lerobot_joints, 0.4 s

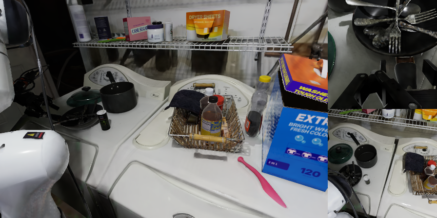R joints 44 32 30 -101 -51 93 -22, 330 457 59, 45 -55 -70, -84 -52 -14, 56. Camera -18 -371 463, 74 45 -51, 49 -87 -6
{"j1.pos": 44.4, "j2.pos": 31.8, "j3.pos": 30.2, "j4.pos": -101.4, "j5.pos": -51.4, "j6.pos": 92.7, "j7.pos": -21.9, "grip.pos": 66}

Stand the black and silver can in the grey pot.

{"j1.pos": 30.7, "j2.pos": 11.0, "j3.pos": 31.9, "j4.pos": -120.2, "j5.pos": -40.1, "j6.pos": 109.0, "j7.pos": -27.2, "grip.pos": 76}
